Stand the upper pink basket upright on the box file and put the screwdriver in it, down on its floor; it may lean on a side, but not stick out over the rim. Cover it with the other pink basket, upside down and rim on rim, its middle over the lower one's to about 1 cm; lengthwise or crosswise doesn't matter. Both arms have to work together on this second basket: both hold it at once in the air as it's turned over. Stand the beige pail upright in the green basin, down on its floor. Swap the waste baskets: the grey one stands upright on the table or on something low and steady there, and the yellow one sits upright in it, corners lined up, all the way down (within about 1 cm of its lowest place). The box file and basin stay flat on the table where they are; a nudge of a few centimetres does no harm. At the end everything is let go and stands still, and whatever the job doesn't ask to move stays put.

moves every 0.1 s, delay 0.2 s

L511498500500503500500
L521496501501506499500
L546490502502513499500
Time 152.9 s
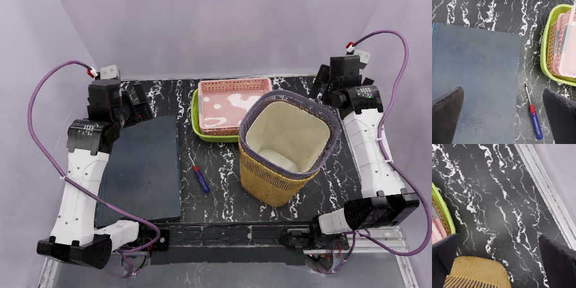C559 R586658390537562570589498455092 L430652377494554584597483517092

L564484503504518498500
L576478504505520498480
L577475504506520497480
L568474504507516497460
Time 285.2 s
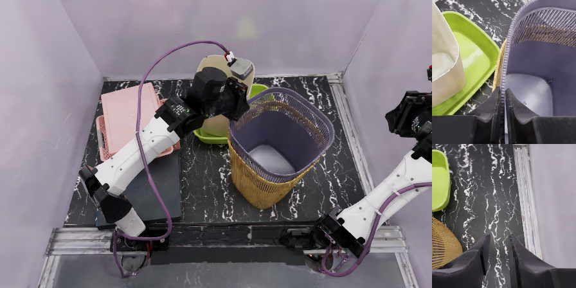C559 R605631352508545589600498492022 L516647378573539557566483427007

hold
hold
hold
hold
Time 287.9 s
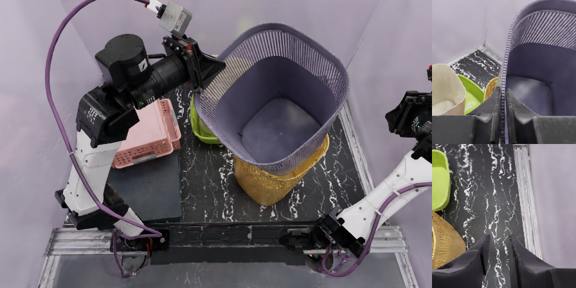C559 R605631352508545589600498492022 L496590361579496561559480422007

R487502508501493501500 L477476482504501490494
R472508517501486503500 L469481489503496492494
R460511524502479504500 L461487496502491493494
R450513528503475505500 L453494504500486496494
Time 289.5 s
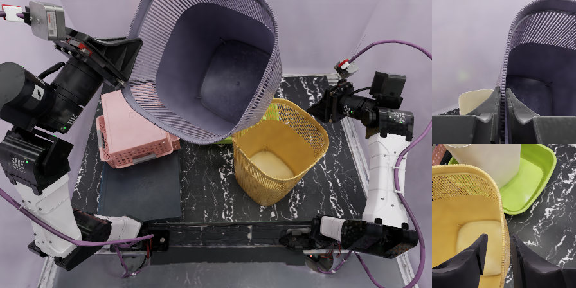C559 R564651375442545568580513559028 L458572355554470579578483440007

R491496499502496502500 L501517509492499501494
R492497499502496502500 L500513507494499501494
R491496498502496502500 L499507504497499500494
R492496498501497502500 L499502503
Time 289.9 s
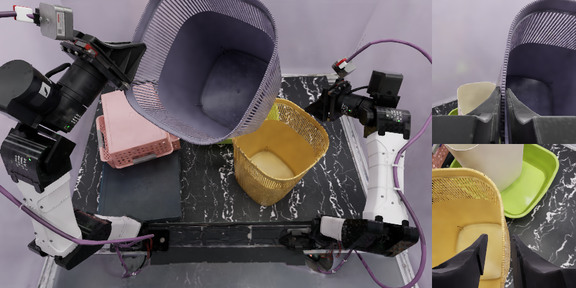C559 R564651376441544568579513560028 L459576357554476580578480441007

R495497498
R498498499 L499495498
R500498499 L499493497
L499494496
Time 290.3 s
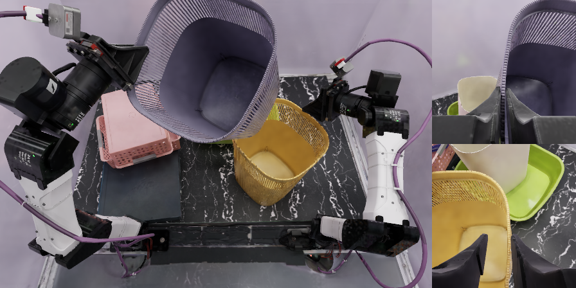C559 R562650376438542566576514563028 L459579358554479582579478443007

L499494496
L499494496
L500494497
L500495499
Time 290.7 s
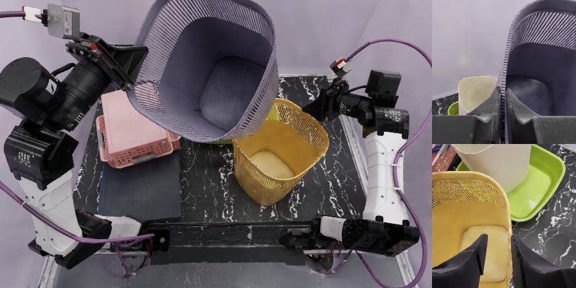C559 R561650376437542566576514563028 L459578358553479582579478443007

L501497500
L501498500
hold
hold
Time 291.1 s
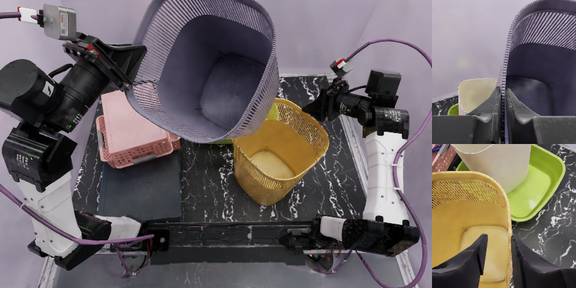C559 R561650376437542566576514563028 L458577357553477582579478443007

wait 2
R503501504501501500500
R507502507
R507510509502502500500
R507517509
R505524507
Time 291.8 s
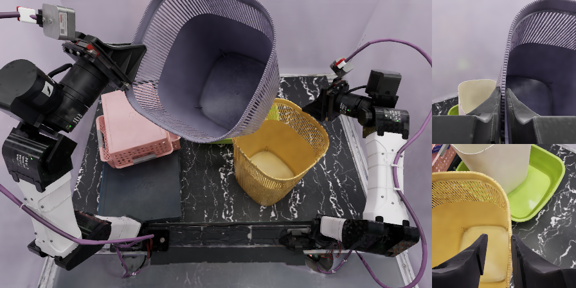C559 R562650376438541566576514563028 L458577357553477582579479442007

R503525505
R502522503
R501521502501501500500
R500518502
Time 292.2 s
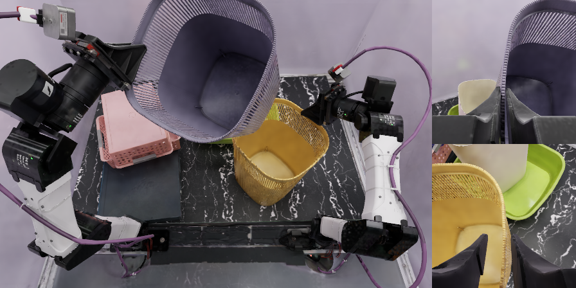C559 R562656377438542566577515562028 L458577357553477582579479442007

R500516502
R500512503
R501509503
R502506504
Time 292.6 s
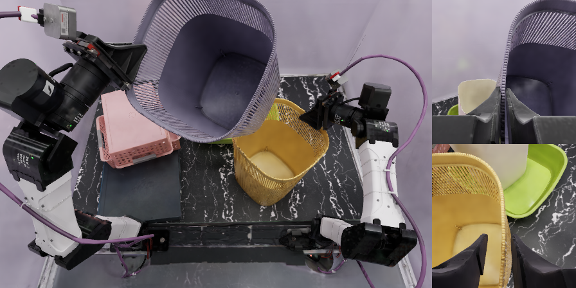C559 R562661376438541567577515562028 L459577358553477581579479442007

R502506504
R502507503499501500472
R502507503498501500472
R502506502498501500483
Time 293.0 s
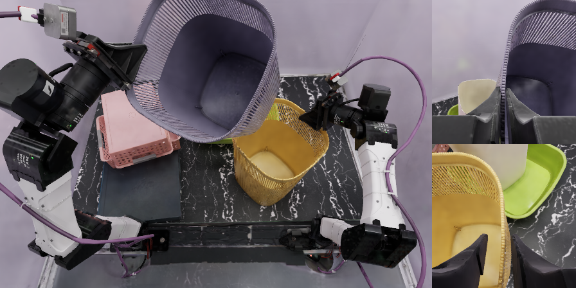C559 R562661376438540567577514562023 L459577358553477581579479442007

R500505501
R500505501
R500505501
R501502500
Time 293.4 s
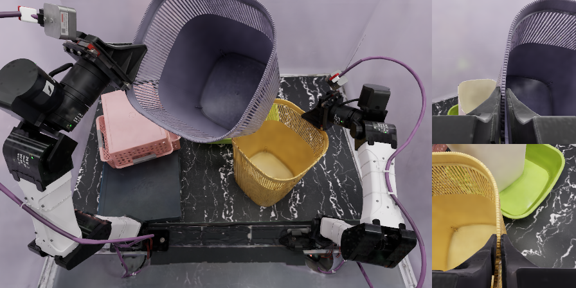C559 R562661377439540568577513562005 L459577358553477581579479442007

R501499499497501501496
R517494501497507501496
R532489503497512501496
R548488504498518501496
R557486503499521500497
R557485499501521500497
R556484496501520500497
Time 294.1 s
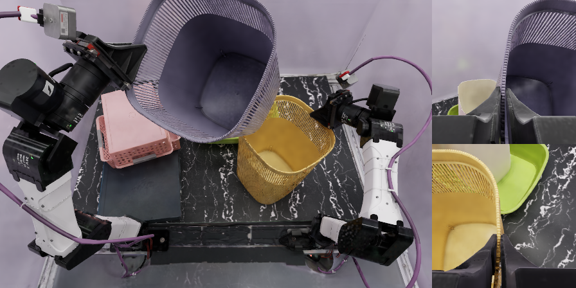C559 R572662378447542573584515552005 L459577358553477581579479442007

R555482493502520500497
R554481491502519500497
R553479488502519499497
R551476486503518499497
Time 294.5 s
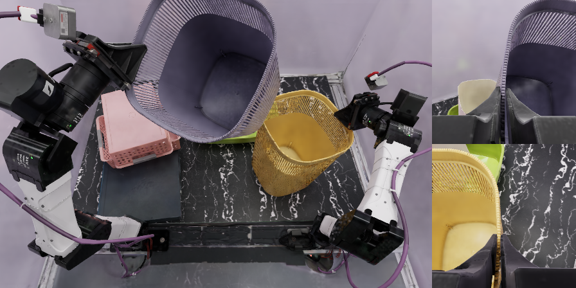C559 R590662377466544583594516530004 L459577358553477581579479442007

R539475487504514499497
R528475489504510499497
R511476493505504500497
R501477496505501501497
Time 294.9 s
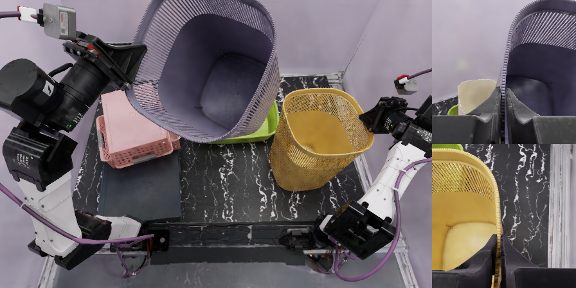C559 R607661374485545588598515509004 L459577358553477581579479442007

R496478498505499501497
R494478499505498500497
R494478499505498501497
R494478499505498501497
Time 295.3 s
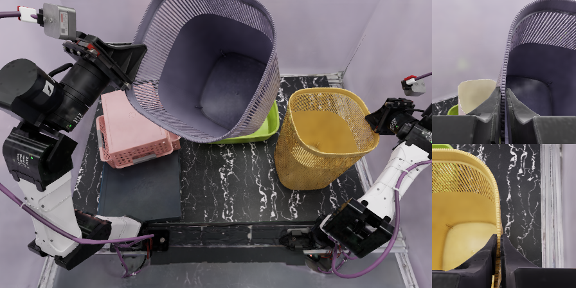C559 R610661373488545588599514506004 L459577358553477581579479442007

R494480499505498501497
R494485499504498501497
R493492499502498502497
R494496499
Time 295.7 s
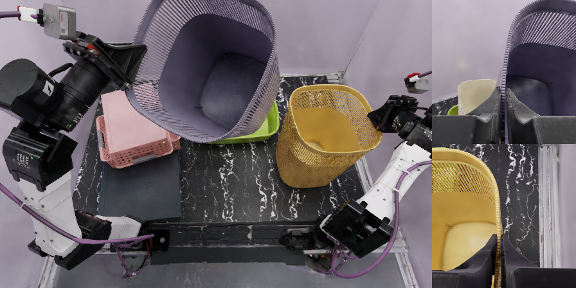C559 R610657373489543589599513506004 L459577358553477581579479442007

R496497499
R498498499
R499498499
hold
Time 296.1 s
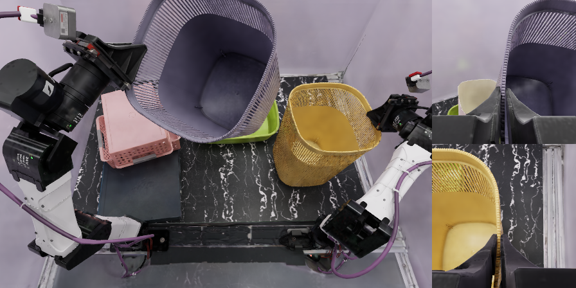C559 R609656373486542590599515508004 L459577358553477581579479442007

hold
hold
hold
hold
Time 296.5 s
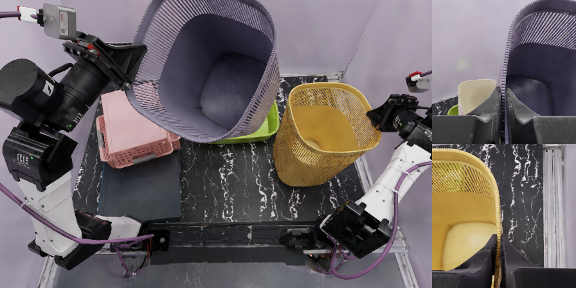C559 R609655372486542590599515508004 L459577358553477581579479442007

L502509501497501502494
L504517501495502503494
R499495499 L507536503489504506494
R498490497 L511554505485506509494
R496474495502501498497 L513567508482506511494
R495462494503501497497 L513573511481506512494
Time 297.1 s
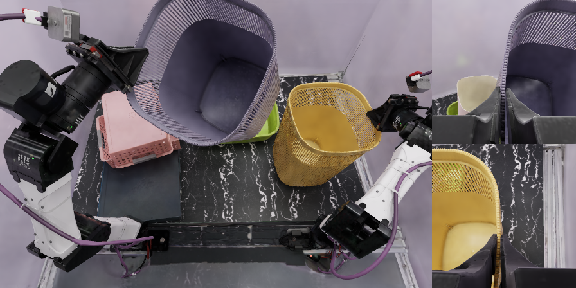C559 R608654372486541590599515508004 L459581357555481581578478442007

R494454494505502498497 L513573513482505512494
R495451496506503499497 L513571514483505512494
R496455498506504501497 L513570514485505512494
R497457500506505503497 L513568513487505511494
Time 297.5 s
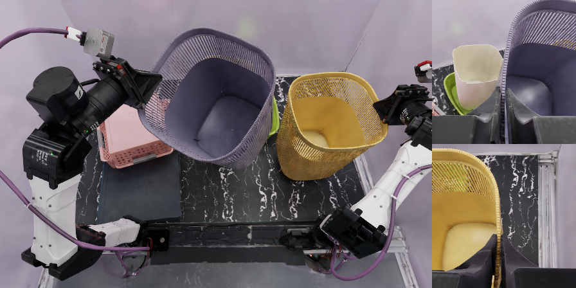C559 R606640370489536593599508508004 L462600360559501581578476443007

R497457502506506504497 L514568511488506511494
R498455502508506504497 L515565511491506510494
R499454503509507504497 L514560512493506509494
R500453504510508503497 L514559513494506508494
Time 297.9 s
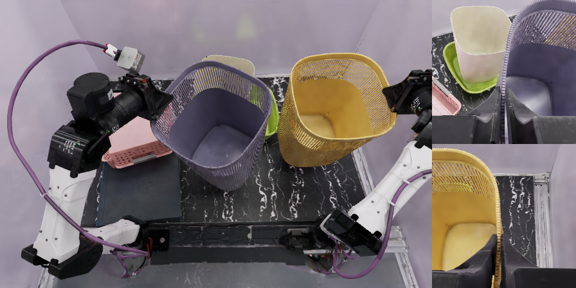C559 R603623368492527596600506506004 L465622365559521578580476445007

R500452505511508503497 L513559513495505508494
R503450505512509503497 L513561513495505508494
R505450505513509503497 L511552508497505507494
R506449506514510503497 L508542504498504505494
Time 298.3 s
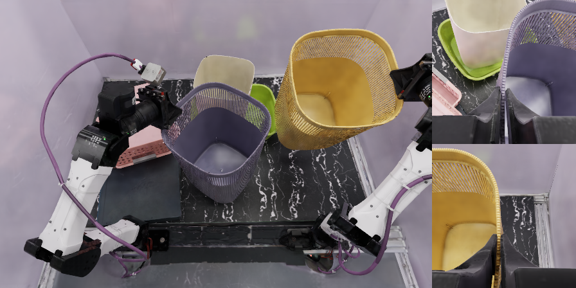C559 R598607366494515599600507505004 L468641370559534573581478445007

R508458507512509502497 L506530501500504503494
R510466508511509501497 L506523499501504501494
R515479509507508500497 L505522497501504500494
R518487511505509500497 L505524496500504500494
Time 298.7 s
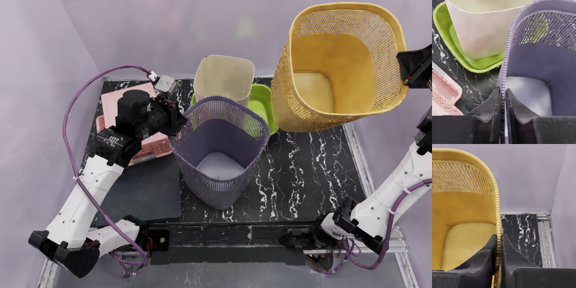C559 R594594365494504600599508506004 L470654372558540571581481445007

R520490512504509499497 L504524494499503501494
R520494512504509499497 L503522494498504501494
R519494510504508499497 L503516494498504501494
R519494510504508499497 L503512494498504501494
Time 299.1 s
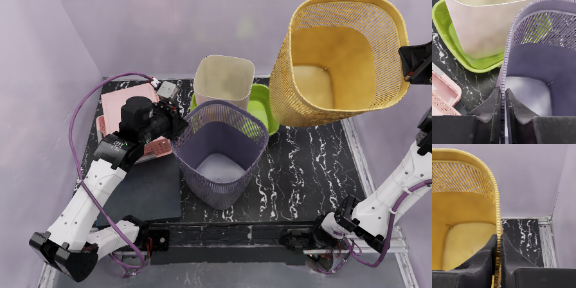C559 R593591365494502600599509506004 L470659372558539572581481445007

R518493509504508499497 L504509494498504501494
R516493507503507498497 L504509494498504501494
R513494506503506498497 L503510494498503501494
R510496504502504499497 L503510494498503501494
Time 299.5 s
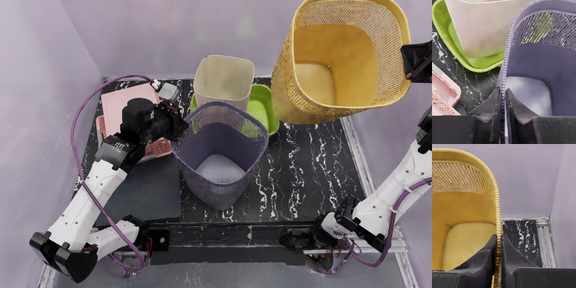C559 R595591366497501600600509503004 L470660373558539572581481445007

R505496501502502499497 L503509494498503501494
R500497499 L503507494498503501494
L502504496499503500494
R498501499 L502503496
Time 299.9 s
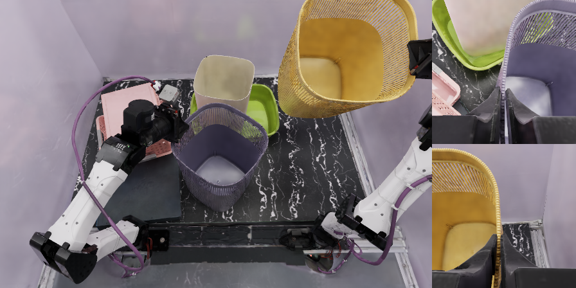C559 R598590368501499600600508499004 L470661372558540571581482444007

R498501498 L501503497
R498500498 L500502499
R497499497
R496498497
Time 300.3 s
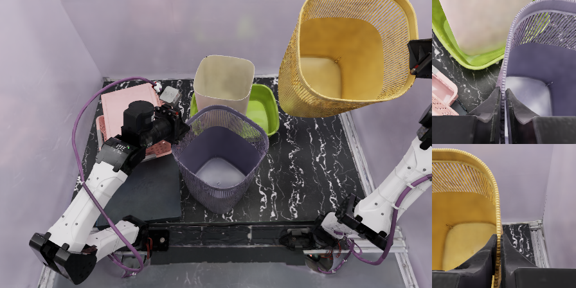C559 R599590368501499600600508499004 L471662371560540570579481442007

R496498497
R497499498
R498500499
hold
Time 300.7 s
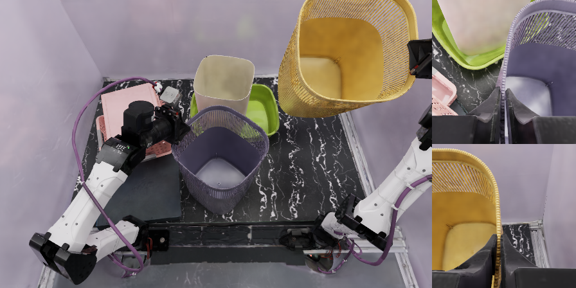C559 R598590368501498600600508499004 L471662371561540569579481442007

hold
hold
hold
hold
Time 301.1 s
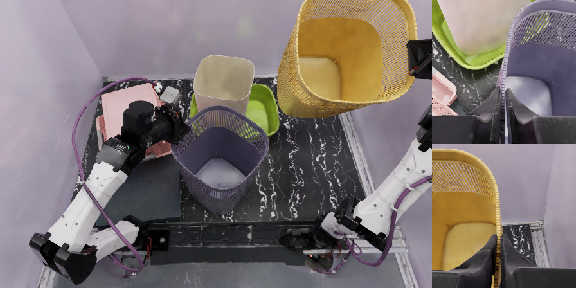C559 R598590368500498600600508500004 L471662371561540569579481442007

L500501500499499500520
L500501500499499500520
L500501500499499501518
L497504500
L496506500498499503500
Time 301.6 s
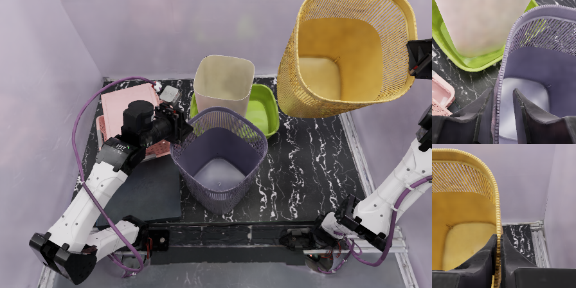C559 R598590368500498600600508500004 L472661371561538569579479442025

L496506500499499503500
L496505500498499503500
R492496498501497502497 L496502498497500504500
R483491496502493503497 L494498497496500504500
R467481491505486505497 L493485498496501504500
R452471485508480506497 L491476499496501504500
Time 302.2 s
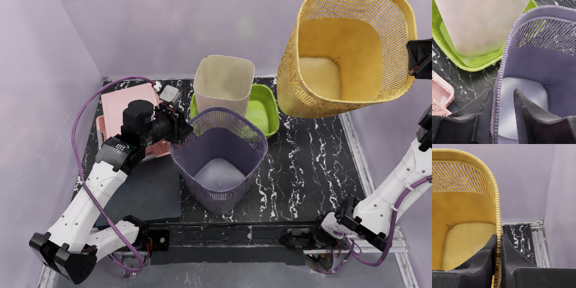C559 R598590368500498600600509500004 L472660371561539569579479442026

R441466482510476506497 L486469497497502504500
R437466480510474506497 L482468493497503505500
R437472478508474504497 L466472482499504507500
R439476476507474503497 L453475474500505508500
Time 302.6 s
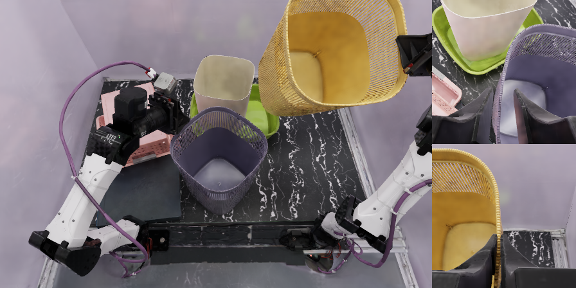C559 R584583365480491598597514521004 L468647372560539570580481442026

R442481477506475501497 L443479467501506509500
R445487478505476500497 L442480461501507509500
R449493481504477499497 L446477460503508508500
R453498485502478499497 L449478462503508507500
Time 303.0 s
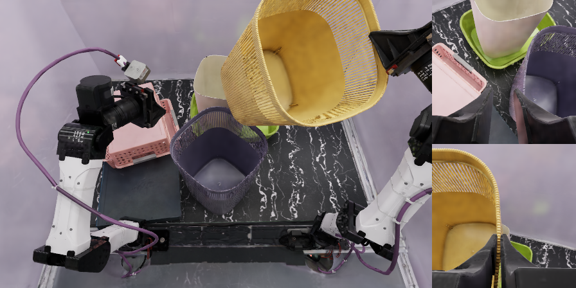C559 R568577359457484589588512545004 L452636369554539574583489445026

R457505489500479498497 L461484472501507505500
R459510493499479498497 L471494484498506502500
R469513499498485498497 L489506493495507499500
R478513503497490498497 L500508495495506497500
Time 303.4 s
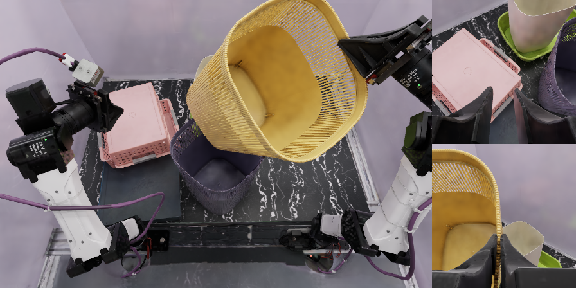C559 R551575351433481571572506569004 L431623360545536582587504451026

R491508506499497498497 L507507494497506497500
R499505509 L508503493498505497500
R503505512498504499497 L509502494499504497500
R503505512498504500497 L508501494499504497500
